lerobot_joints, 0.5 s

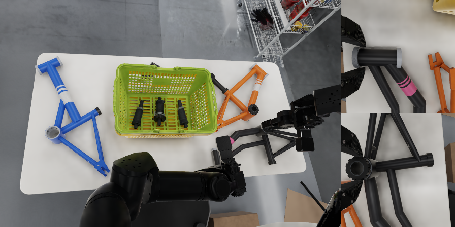R joints -82 -60 120 -83 55 -37 29, 377 -405 86, 6 -5 -100, 6 100 -5, 49. L joints -36 5 -101 -84 114 -14 60, 228 -178 25, 22 -27 -94, 7 -95 29, 43. Camera 150 212 894, 33 -21 -92, -7 -98 20
{"right_j1.pos": -82.4, "right_j2.pos": -59.9, "right_j3.pos": 120.1, "right_j4.pos": -82.5, "right_j5.pos": 55.1, "right_j6.pos": -36.6, "right_j7.pos": 29.4, "right_grip.pos": 53, "left_j1.pos": -35.8, "left_j2.pos": 4.9, "left_j3.pos": -100.9, "left_j4.pos": -83.5, "left_j5.pos": 113.7, "left_j6.pos": -13.7, "left_j7.pos": 60.0, "left_grip.pos": 46}

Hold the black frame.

{"right_j1.pos": -70.9, "right_j2.pos": -65.7, "right_j3.pos": 109.7, "right_j4.pos": -91.3, "right_j5.pos": 21.3, "right_j6.pos": 0.8, "right_j7.pos": 49.5, "right_grip.pos": 37, "left_j1.pos": -35.8, "left_j2.pos": 4.9, "left_j3.pos": -100.9, "left_j4.pos": -83.5, "left_j5.pos": 113.7, "left_j6.pos": -13.8, "left_j7.pos": 60.0, "left_grip.pos": 28}
